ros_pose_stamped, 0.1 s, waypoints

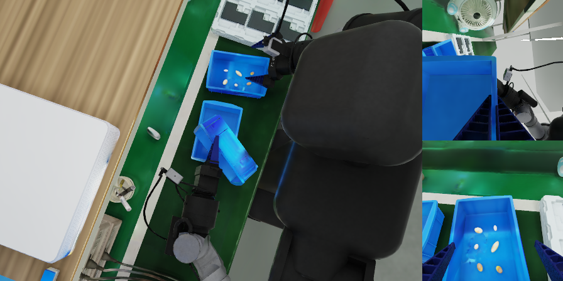R 216 -264 124, 81 13 -57, 15 -99 -2, 103. L 234 19 239, 19 -98 -5, -18 -8 98, 7. Camera 204 133 1077, 5 -13 -99, -94 -34 0
right_pose: {position: {x: 0.2164, y: -0.2639, z: 0.1236}, orientation: {x: -0.883, y: -0.062, z: -0.464, w: 0.043}}
right_gripper: {position: 0.1034}
left_pose: {position: {x: 0.2345, y: 0.0192, z: 0.2385}, orientation: {x: 0.723, y: -0.003, z: 0.131, w: 0.679}}
left_gripper: {position: 0.0074}

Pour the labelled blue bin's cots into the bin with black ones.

right_pose: {position: {x: 0.2165, y: -0.2638, z: 0.1236}, orientation: {x: -0.883, y: -0.062, z: -0.464, w: 0.043}}
left_pose: {position: {x: 0.2230, y: 0.0268, z: 0.2345}, orientation: {x: 0.764, y: -0.068, z: 0.191, w: 0.613}}
left_gripper: {position: 0.0000}
